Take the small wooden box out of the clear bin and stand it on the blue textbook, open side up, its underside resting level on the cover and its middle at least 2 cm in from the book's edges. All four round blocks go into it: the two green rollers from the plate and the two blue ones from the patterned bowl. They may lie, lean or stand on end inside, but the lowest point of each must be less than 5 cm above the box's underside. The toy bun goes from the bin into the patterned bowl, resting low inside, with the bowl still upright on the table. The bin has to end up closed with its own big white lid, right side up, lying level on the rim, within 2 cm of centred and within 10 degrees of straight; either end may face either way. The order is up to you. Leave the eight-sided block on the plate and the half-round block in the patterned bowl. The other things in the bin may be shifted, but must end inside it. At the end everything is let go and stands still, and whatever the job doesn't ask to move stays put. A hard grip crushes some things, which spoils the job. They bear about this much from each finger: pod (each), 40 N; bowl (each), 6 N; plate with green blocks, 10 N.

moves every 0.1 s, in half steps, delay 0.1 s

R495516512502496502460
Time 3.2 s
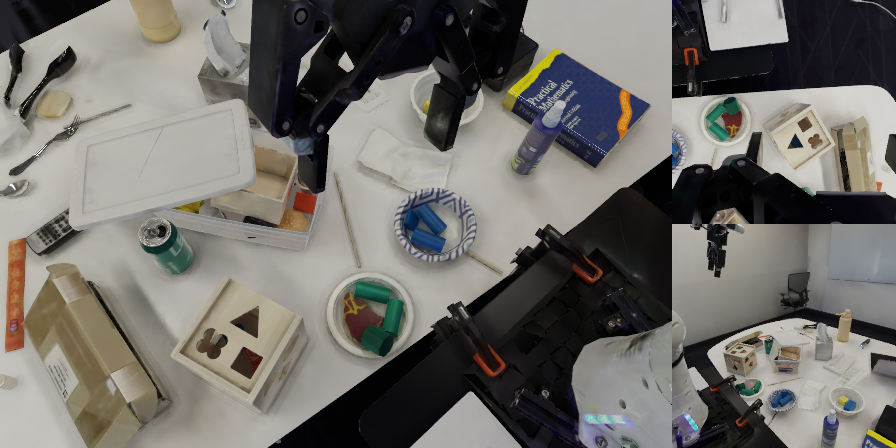C563 R507559290493594467415477452088e614498251

R491532523502494504460
R481570549507486510460
R476602569509480514470
R473632592511476517479
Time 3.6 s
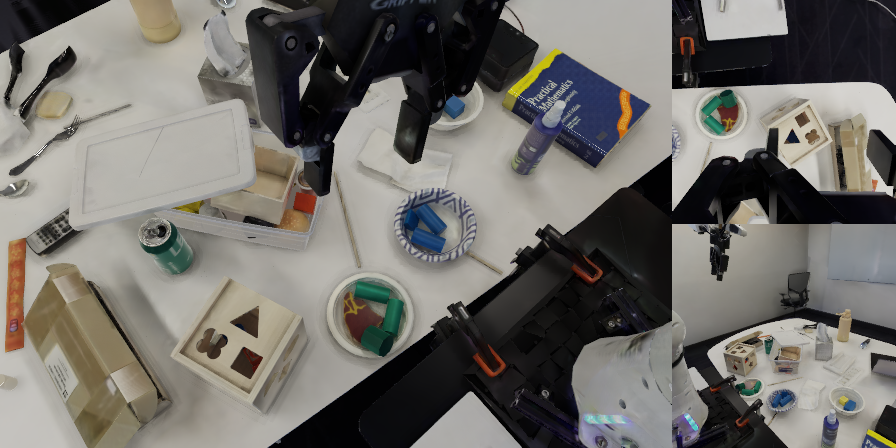C563 R503565294491594468419475448057e612497253

R470650604513472517489
R470658610513470519500
R468658612515468519500
R468658612515468519500
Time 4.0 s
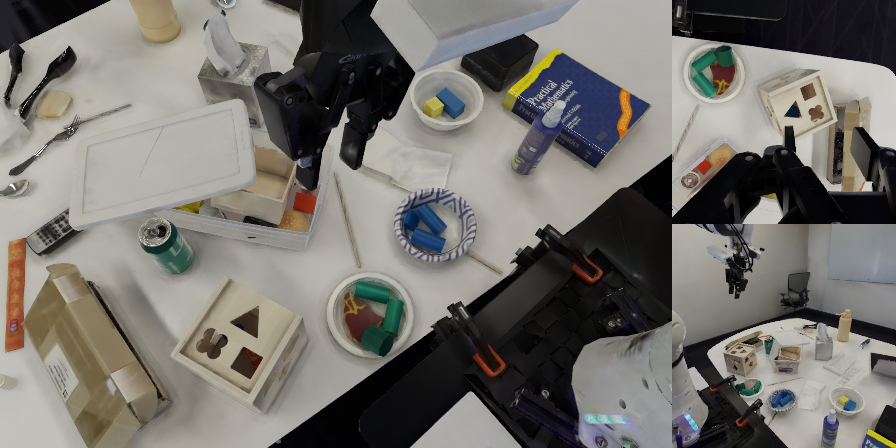C563 R498588309485595472430470436045e603494262

R466656612515468519500
R462656610513468521500
R460654608513468521500
R456656609511468521500
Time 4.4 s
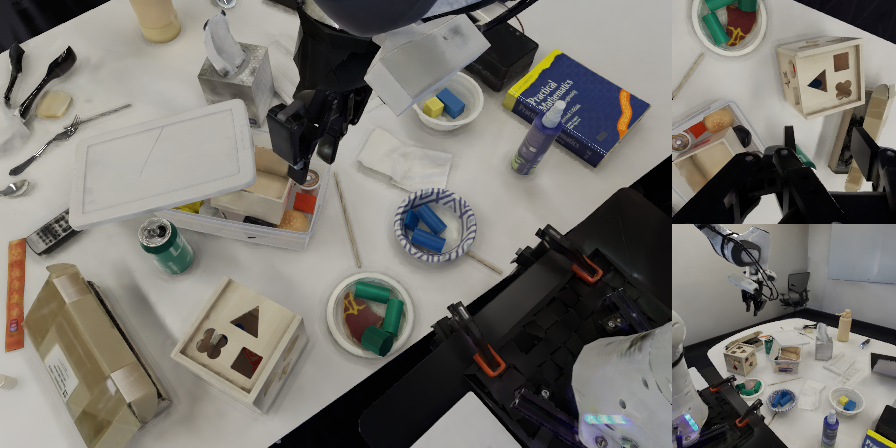C563 R492611326479595477444469423045e589493275

R454656609513468521500
R448654611513468523500
R446654615513468523500
R446648615513470521500
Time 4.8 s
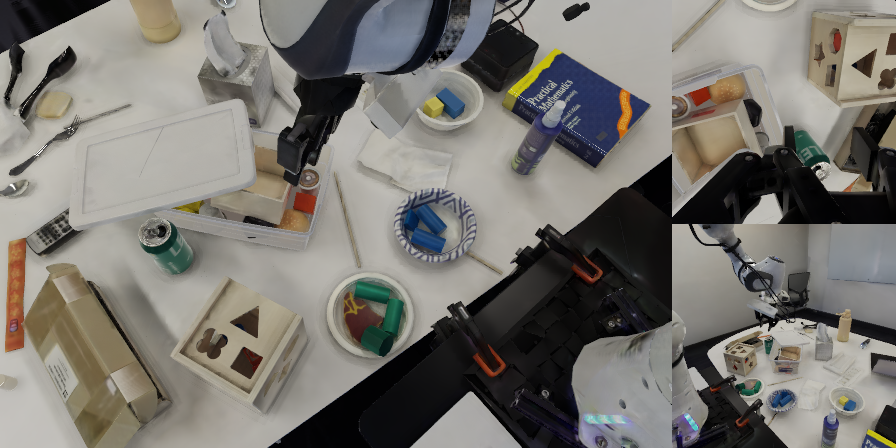C563 R487634340472594479461469413045e572498291

R448642613511472519500
R449622599511474519500
R453604585509478518500
R460576566507484516500
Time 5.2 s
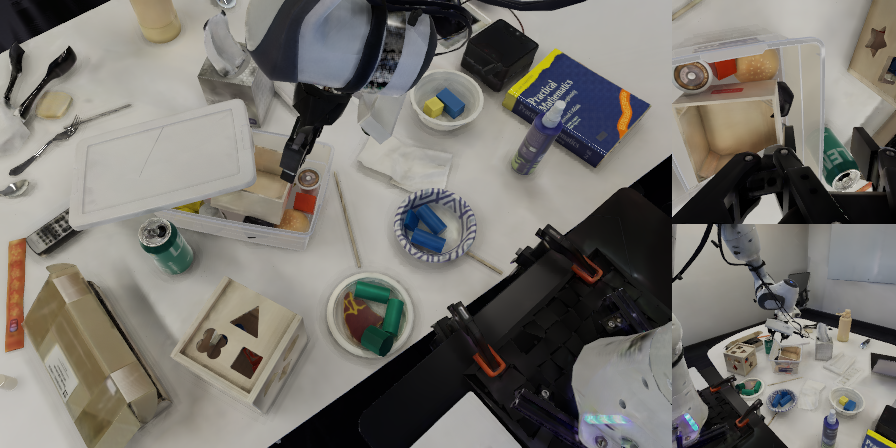C563 R483653354467592480476471407045e559509307

R465554550507488512500
R474528533505494510500
R479510521504496508500
R487498513504498506500
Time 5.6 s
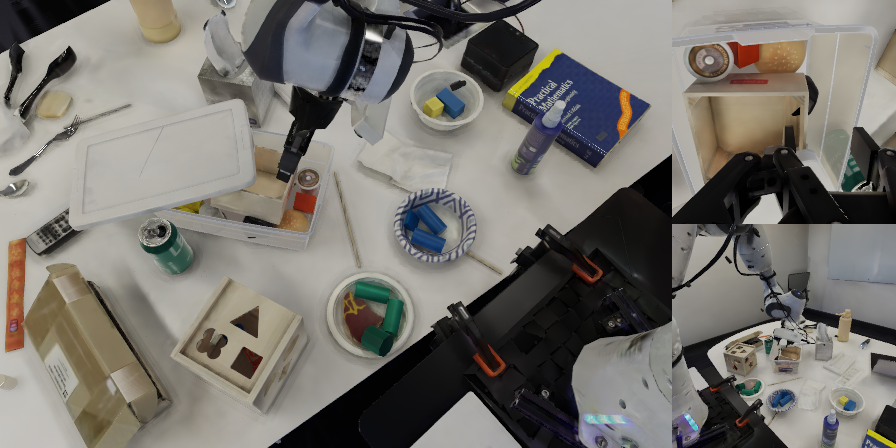C563 R480661359465591479481471406045e555516314

R490494509
R494494508
R496496508
R498496506
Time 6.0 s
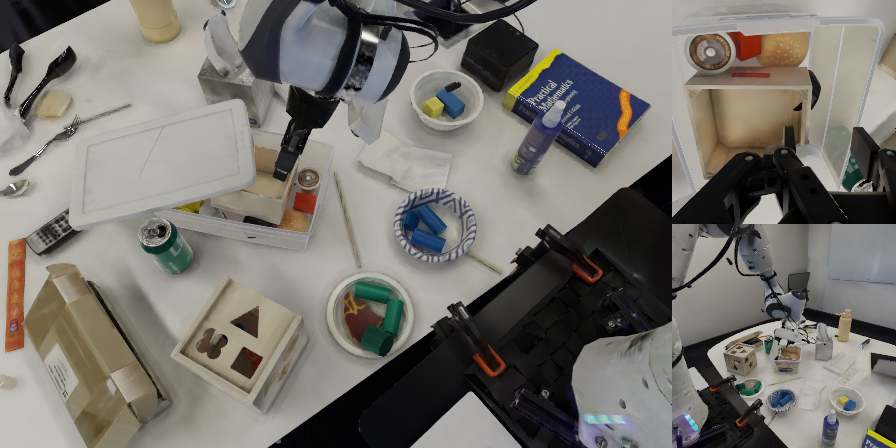C563 R478660359464591480482472406045e555516315

R500498504
hold
hold
hold
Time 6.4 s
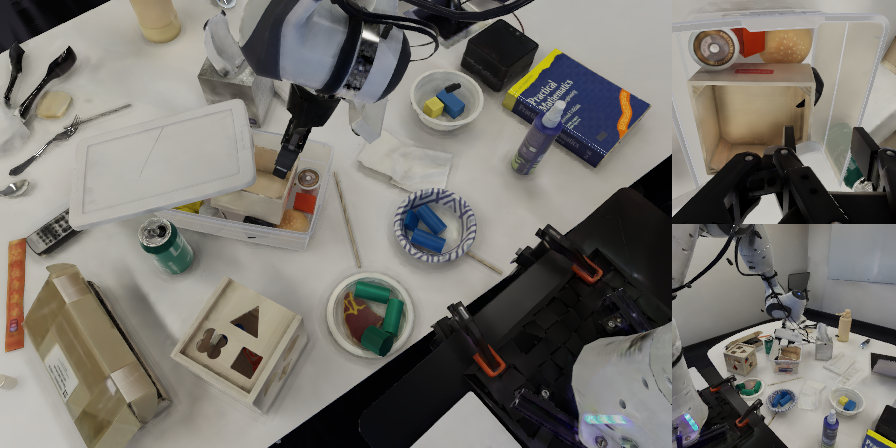C563 R478660360463591481482473406045e555516315

hold
R494514496500500500495
R486530493500500500495
R473560487
R463586486498498502500
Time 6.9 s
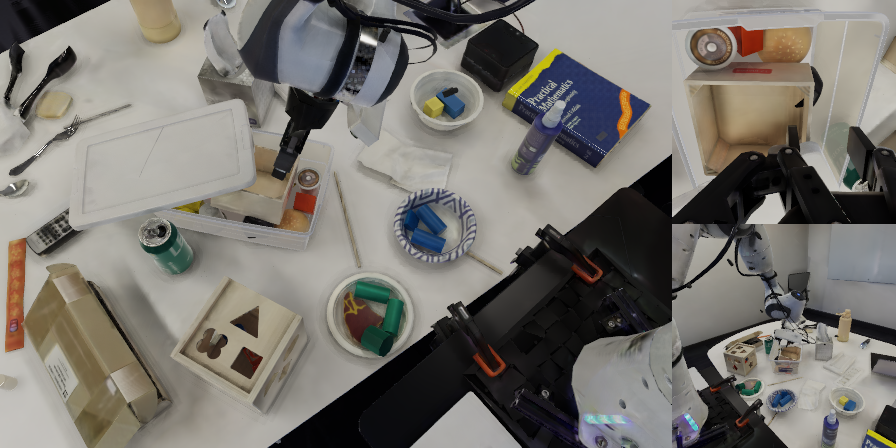C563 R477662359463591481482473405040e553519316

R457598486
R455602488
R460590494
R464576498
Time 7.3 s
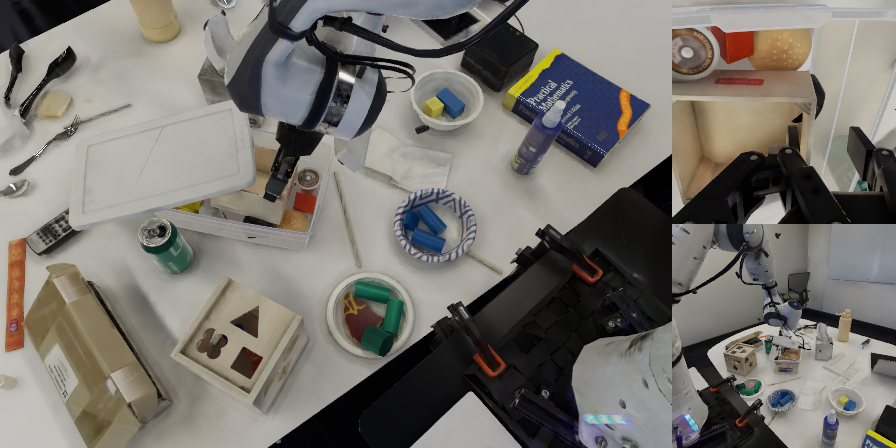C563 R472676355463591479483472406040e549527321

R470558500
R474546501
R482530501500500502460
R488518503500500502460
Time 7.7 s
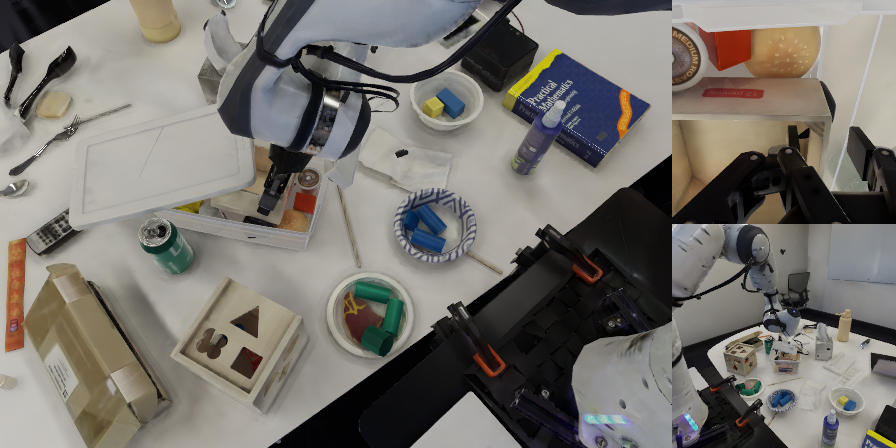C563 R469683354462590479483471406037e545533324

R492510502500500500463
R494506504500500500472
R496504502500500500481
R498504502500500500491
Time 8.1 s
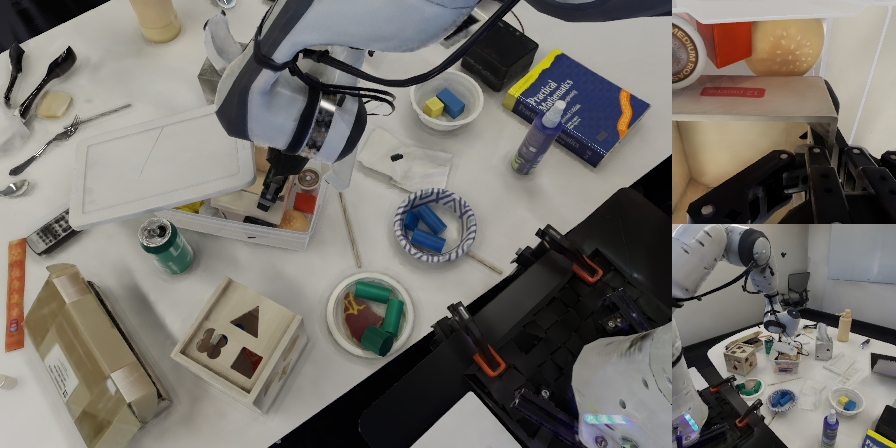C563 R468683355462590479483471406005e545535324

R500506502500500500495
R500506500500500500495
R500504500500500500495
R500504500
R500504500
R500504500
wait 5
R502498496506498494495
R502494492511494485495
R503490486517490479495
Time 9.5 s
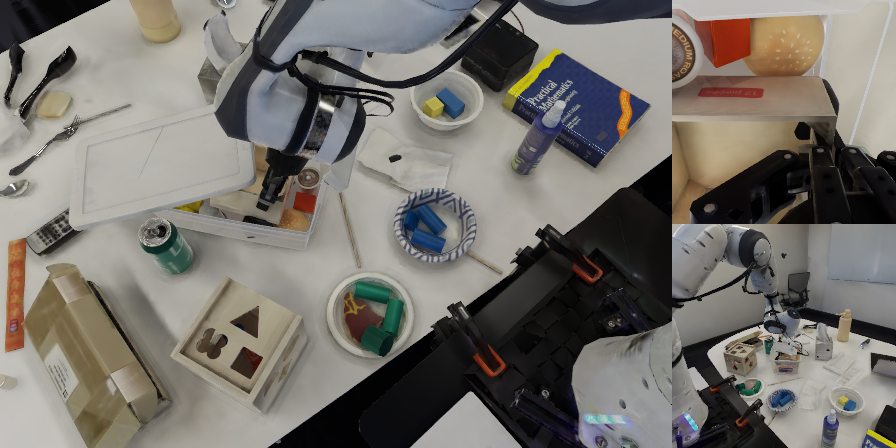C563 R468684355463591480484472405005e543535323

R503484482521490473495
R509480475522490471495
R513476473522490469495
R532472470516494465495
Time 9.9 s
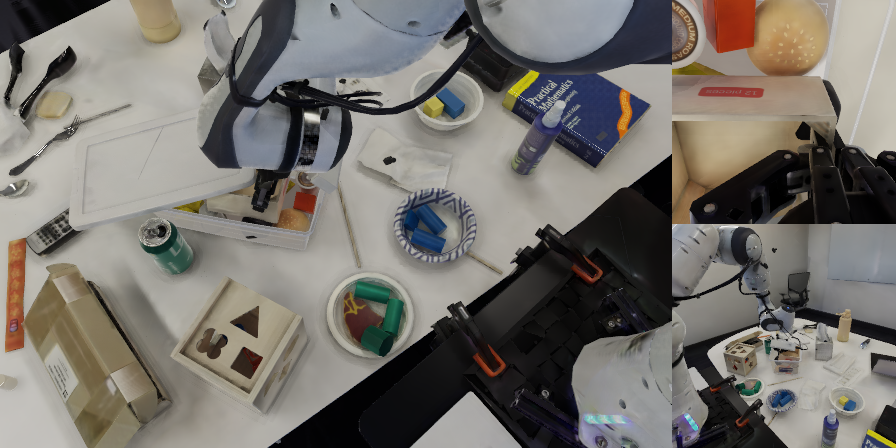C563 R466684353474596488487484402005e537534314

R552466469512498461495
R562460469504504456495
R566454468500506454495
R559448471495508452495
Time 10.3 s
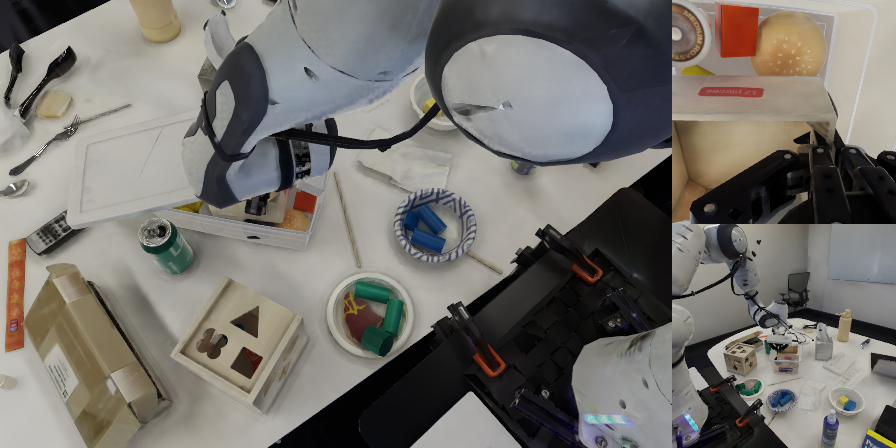C563 R469682351492599493487492401005e531532302

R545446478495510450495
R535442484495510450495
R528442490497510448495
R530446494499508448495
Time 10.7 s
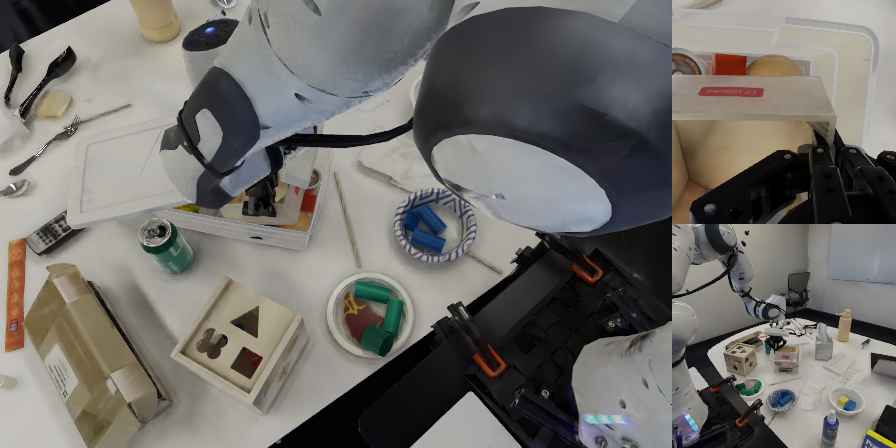C563 R474676347514598489483491402004e528531295

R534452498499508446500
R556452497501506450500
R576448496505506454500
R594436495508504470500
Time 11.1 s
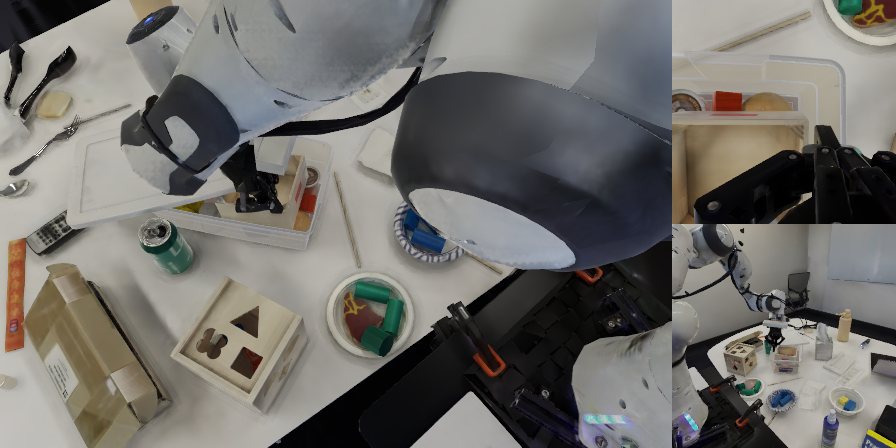C563 R479670345535593486480493402000e527533293

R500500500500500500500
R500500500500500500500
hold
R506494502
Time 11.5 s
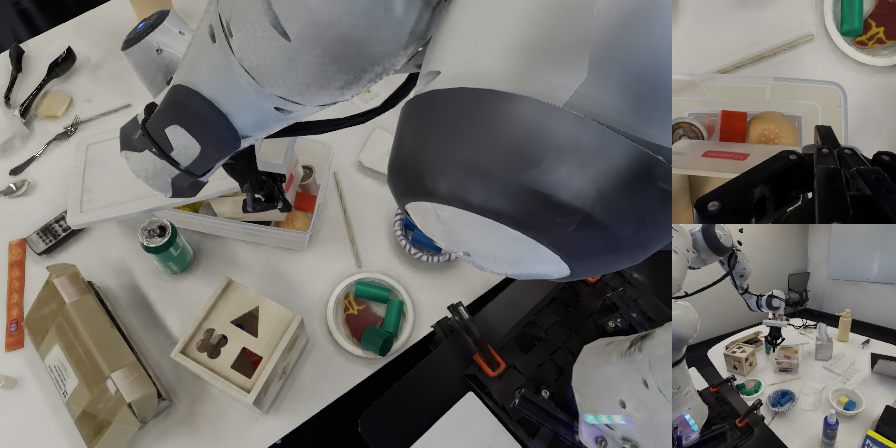C563 R480671345538592487481494402000e526534292

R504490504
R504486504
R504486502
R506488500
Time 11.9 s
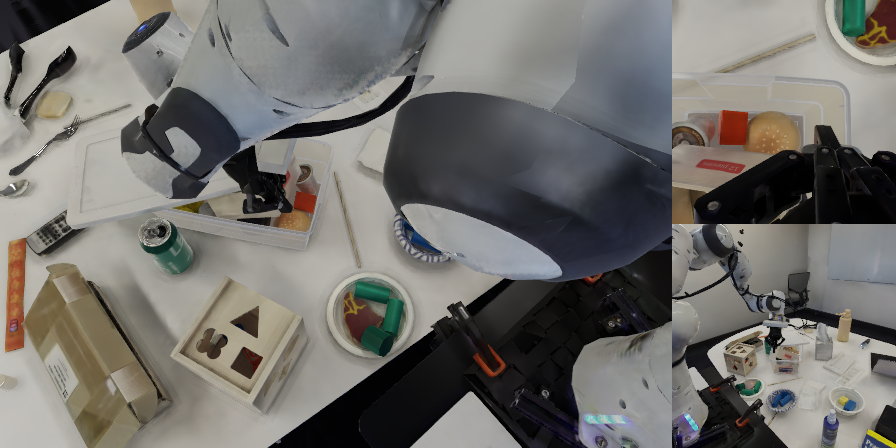C563 R480671346537592487481494402000e526534293

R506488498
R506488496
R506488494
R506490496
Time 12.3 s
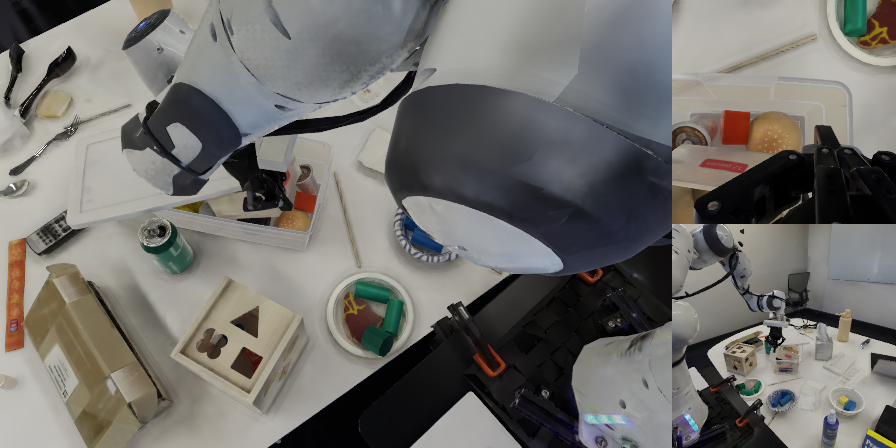C563 R480670346538592487481494402000e526534293

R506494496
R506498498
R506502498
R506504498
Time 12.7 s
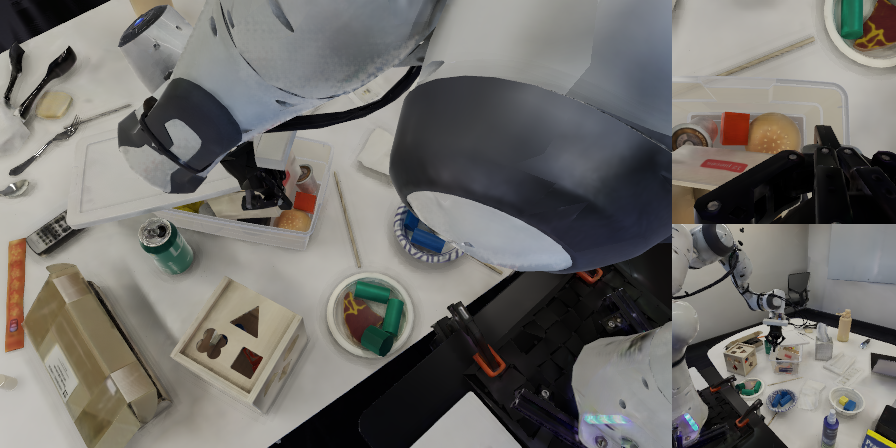C563 R481669346538591487480494402000e527533293

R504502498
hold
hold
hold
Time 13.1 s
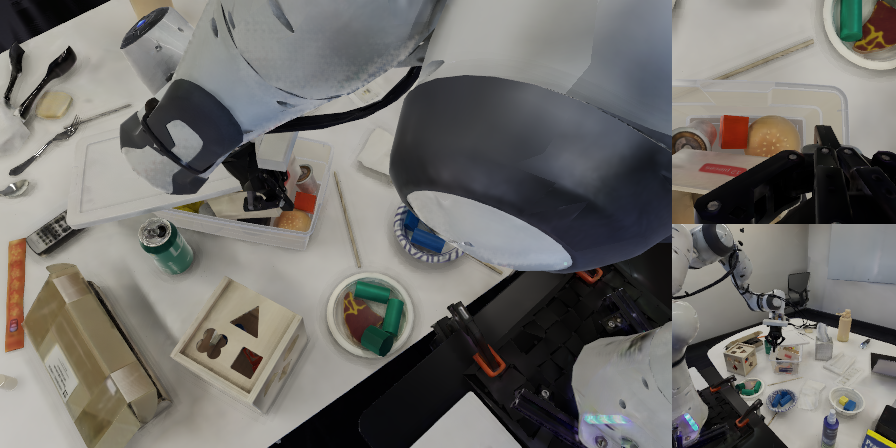C563 R481669346539591486480494402000e527533293

hold
R500480500502510500531
R504462500504518498531
R504442506506534496528
R509430512506544494519
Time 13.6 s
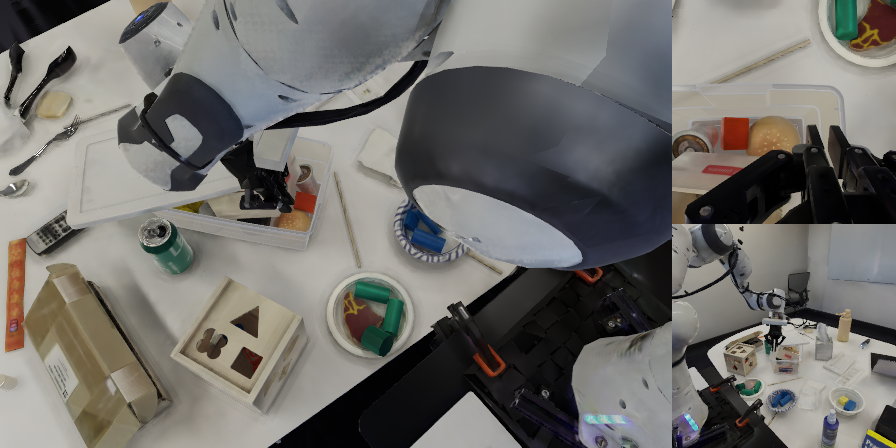C563 R481666346538591485472496404020e528531293

R504444528506554494511
R498464540506562494500
R487488559508574492500
R478506573507584490500
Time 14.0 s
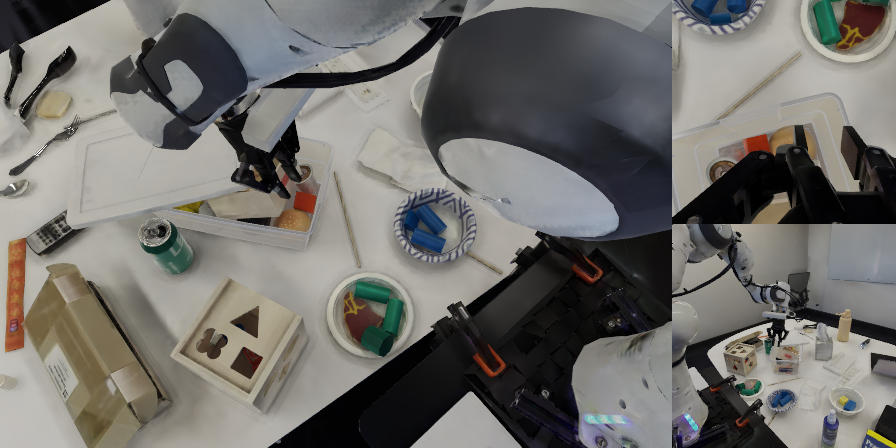C563 R483657351536591478445502417031e530529296

R471518588509590487500
R465528594511594487500
R461534596511594485500
R459534594511594485500
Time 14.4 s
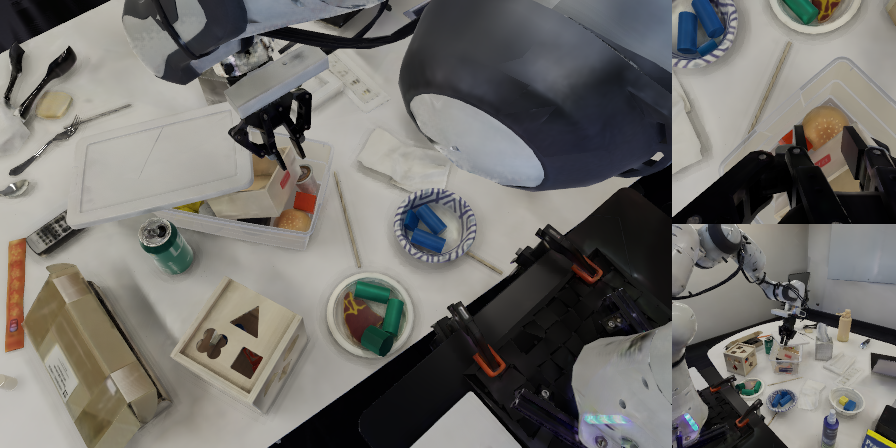C563 R483657364528591468412510453031e530535304

R459532590509588487500
R459530584509582487500
R462528570507570490500
R463526558505560490500
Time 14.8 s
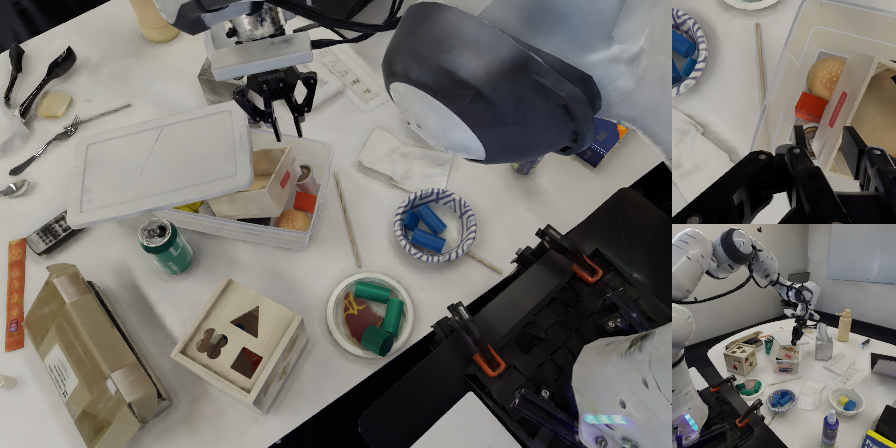C563 R481659377517591463402517498031e530543313

R464524540504542492500
R467522528502530494500
R471520514502516498500
R474520505500508498500
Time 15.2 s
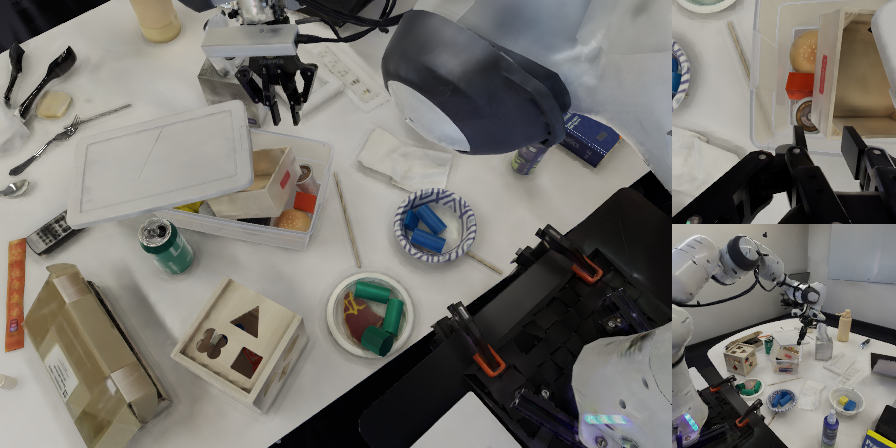C563 R479660383512592463404520519031e531547317

R478518499
R478518499
R480518497
R482518497
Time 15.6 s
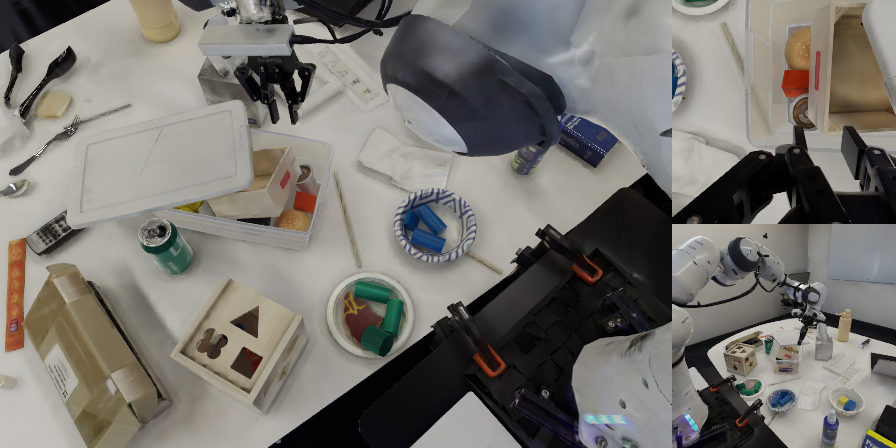C563 R478660383512592463404521521031e531548317

R484516499
R488512501
R490504501
R494498500
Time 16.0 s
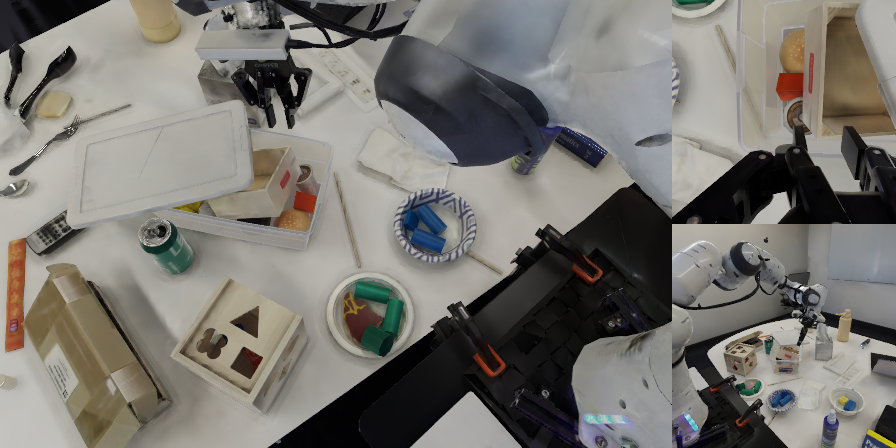C563 R476663383512592462404521521031e530551317

R498494500
R502494500
R504496500
R504498498
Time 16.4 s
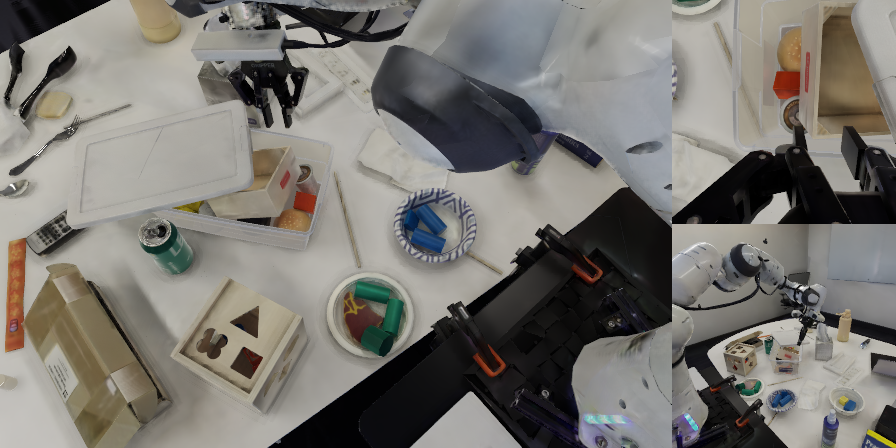C563 R476662383513592463404521520031e529552317

R504498496
R504498496
R504498496
R504498496
R504498496
R502498496
R502498496
R500496498
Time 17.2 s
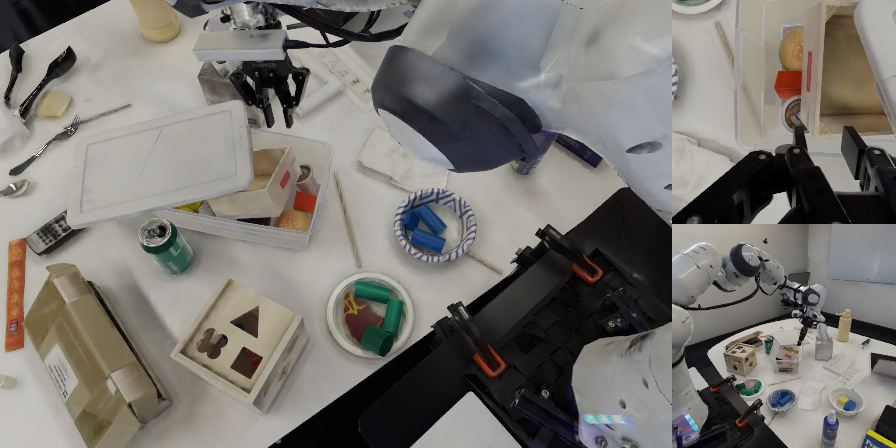C563 R476663383513592462404521519031e530552317

R500496498
R498496498
hold
hold
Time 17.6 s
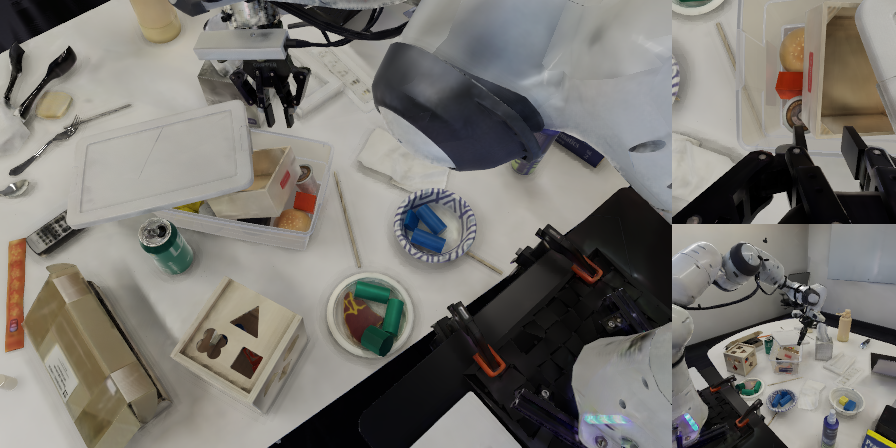C563 R476662383512592462404521520031e530552317

hold
hold
hold
hold
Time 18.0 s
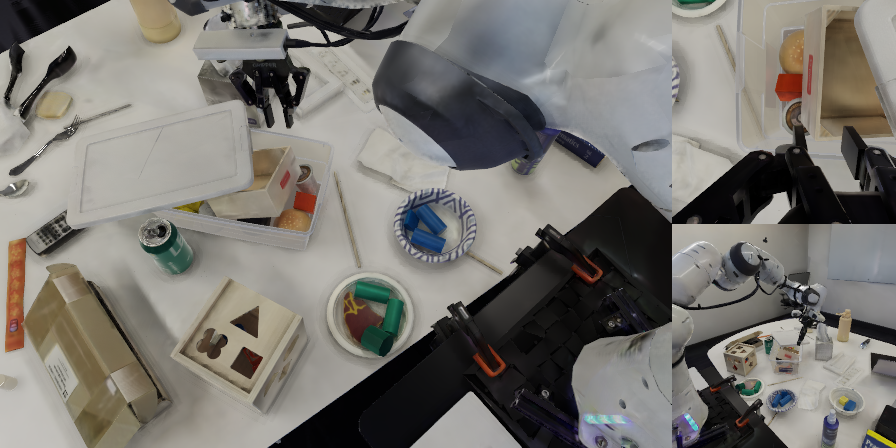C563 R476662383512592462404521520031e530551317

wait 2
R500518498
R497532490504500502500
R497550484
R499562478506498502500
R499564476506498502500
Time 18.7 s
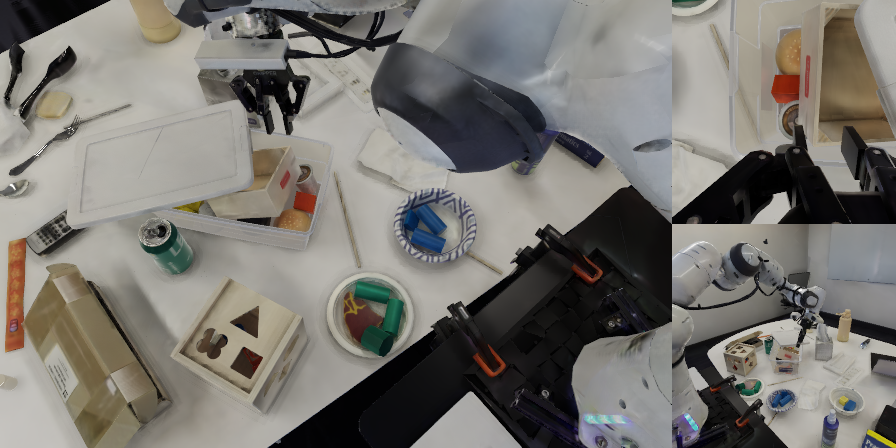C563 R476667381511592463404520520031e529552316

R501566476506498502500
R505558480
R509550485
R512544491
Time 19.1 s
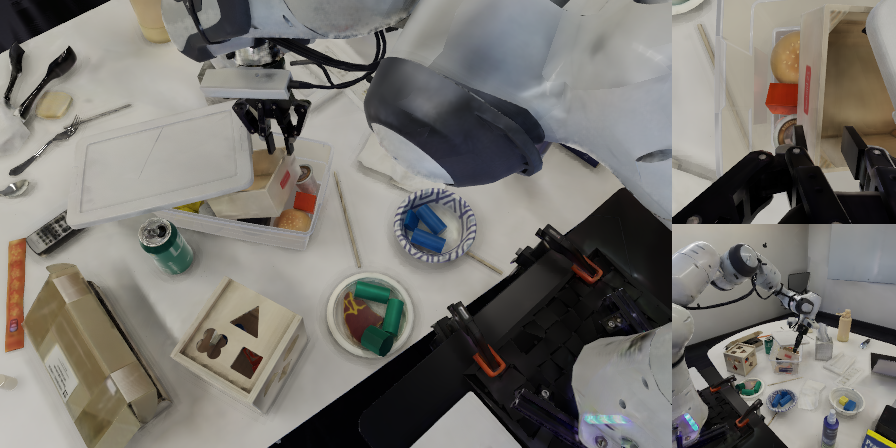C563 R476675376511593464404519520031e528552314

R512540495
R512538497
R510536497
R506528500
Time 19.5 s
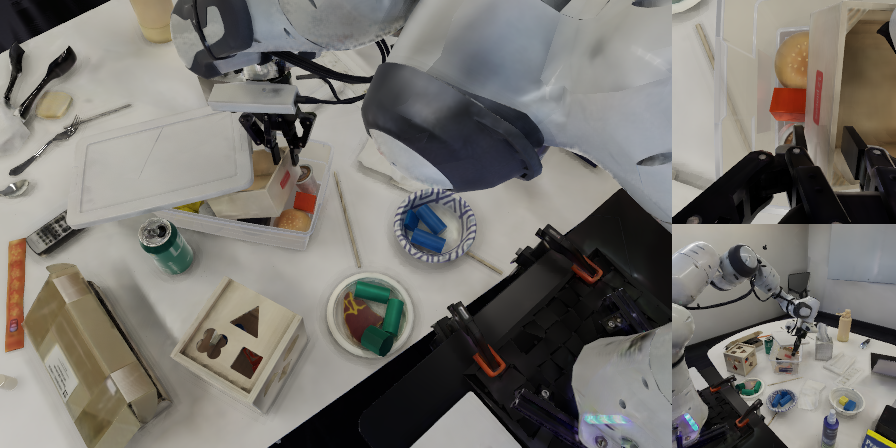C563 R478679374511593464404519520031e527552313

R502520504
R498514506504500500469
R496512508504500500469
R496512508504500500471
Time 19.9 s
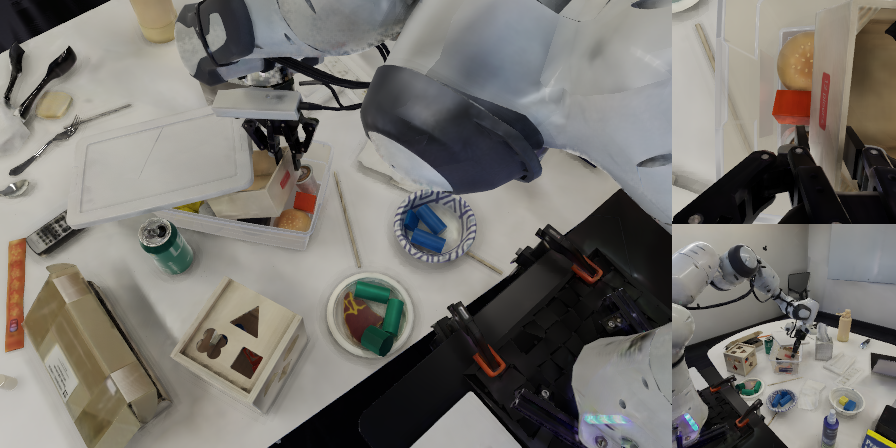C563 R479681374510593464404518520019e527552313

R498510508504498498481
R502508508502498498490
R502506508502498498495
R500506506502500498495
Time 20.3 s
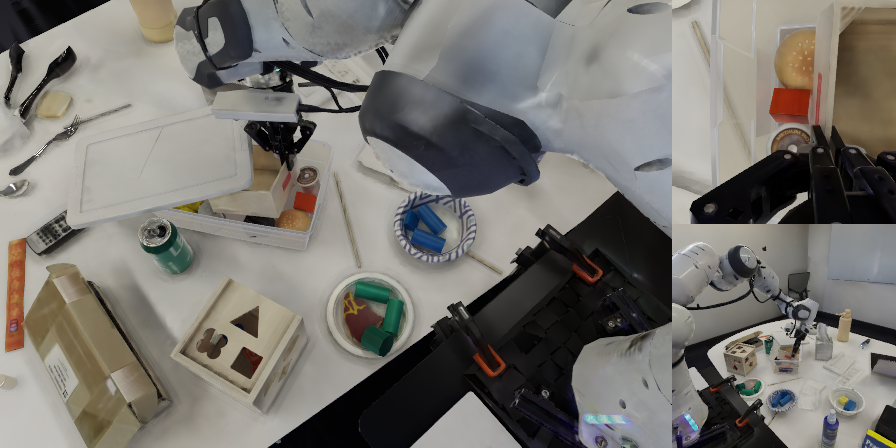C563 R479681374511593465404518520005e526553313

R498506504500500500495
R498504504
R498504502
R500504502
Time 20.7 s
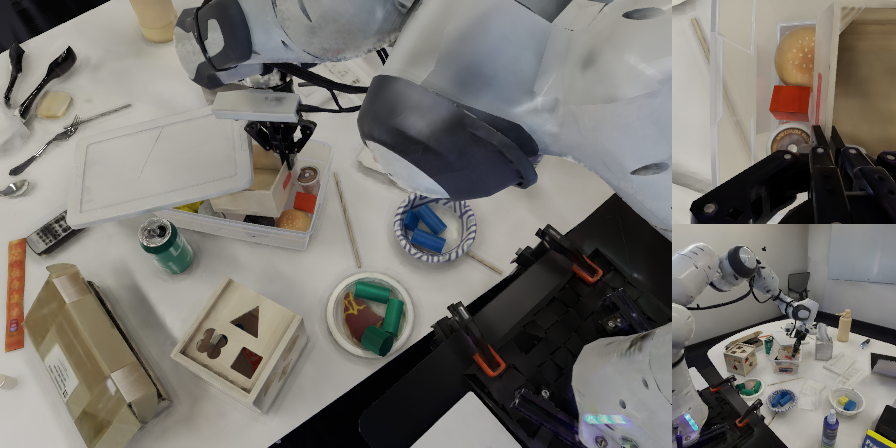C563 R478681374511593466404518520005e526553313

hold
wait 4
R506492494508498496495
R509482487514494491495
R517468481523492487495
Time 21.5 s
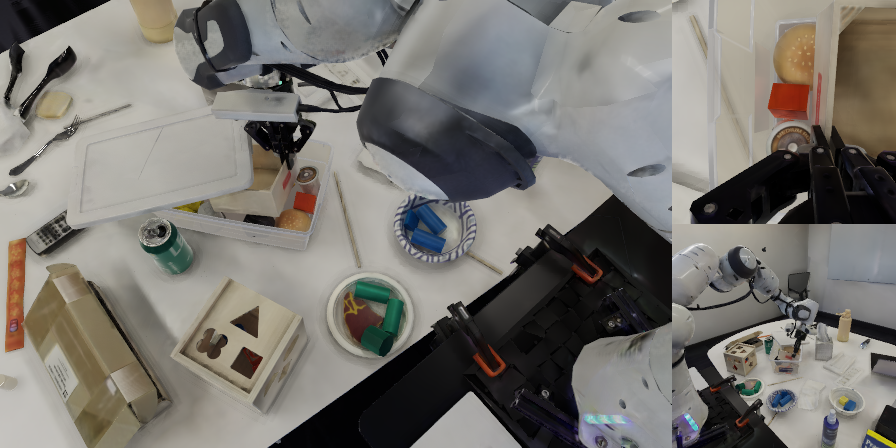C563 R478682375511594467404518519005e525553311

R523454475527490481495
R534438466522492471495
R544424462514494463495
R548416467508498460495
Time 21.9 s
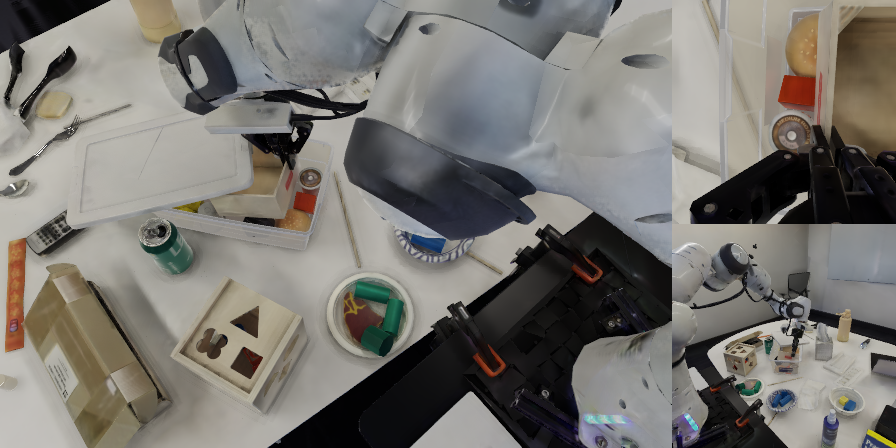C563 R480679373524595479405528516005e522551304

R553412471502502456495
R551412477498504454495
R547416483498504454495
R559418489500504460495
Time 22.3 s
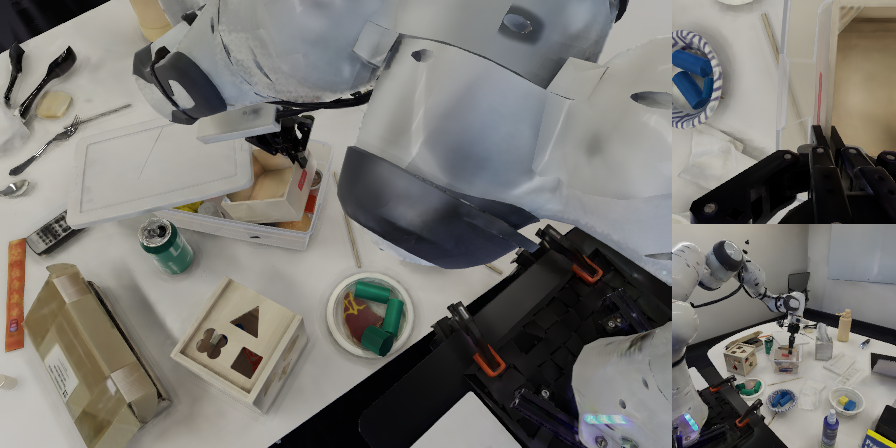C563 R487669368544587478413548514005e521550300

R574422490502502466495
R586416491507500482495
R594406489510500497495
R596396493511502519495
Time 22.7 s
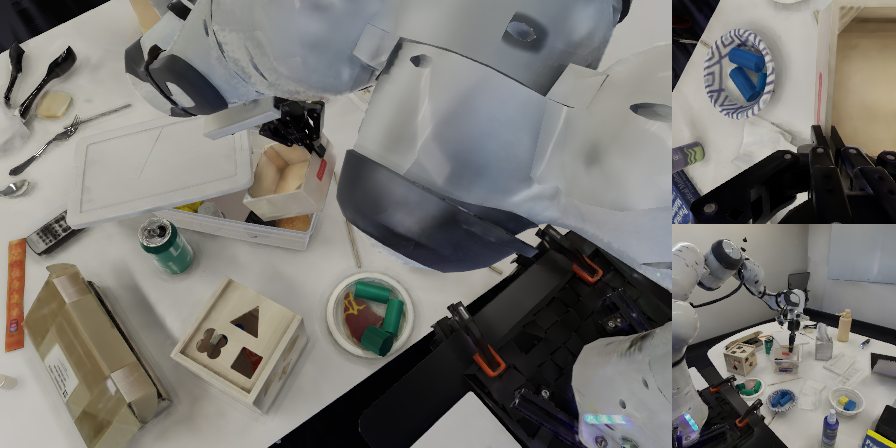C563 R497662370554582480420557516005e522546298

R594392495510502540495
R607410512509504556495
R618432526508506566495
R644460538505510560495
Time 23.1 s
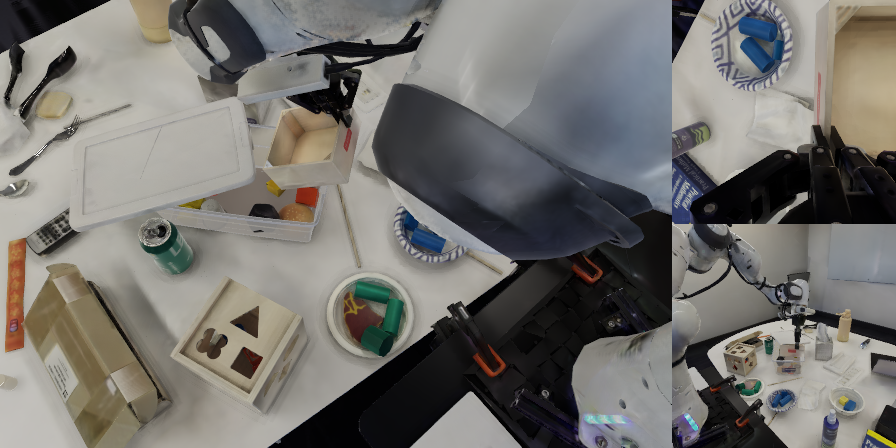C563 R509651380537592489410539521005e530530295

R661480547503512548495
R667494555500514536495
R664498565502512528495
R658500572503512524495
